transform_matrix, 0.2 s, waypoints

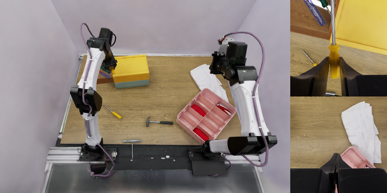R 368 -289 340, 81 3 -58, 4 -100 0, 0. L 448 239 232, 42 7 -91, 39 -91 11, 17. Camera -156 50 961, 49 -1 -87, 0 -100 1
right matrix: 0.580 0.039 0.813 0.368 0.024 -0.999 0.031 -0.289 0.814 0.002 -0.581 0.340; gripper: 0.000
left matrix: 0.820 0.394 0.416 0.448 0.402 -0.913 0.072 0.239 0.407 0.109 -0.907 0.232; gripper: 0.017

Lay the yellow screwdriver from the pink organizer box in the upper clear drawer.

right matrix: 0.582 0.039 0.812 0.368 0.024 -0.999 0.030 -0.289 0.813 0.002 -0.582 0.340
left matrix: 0.627 0.653 0.424 0.475 0.661 -0.734 0.153 0.285 0.412 0.184 -0.893 0.235; gripper: 0.000
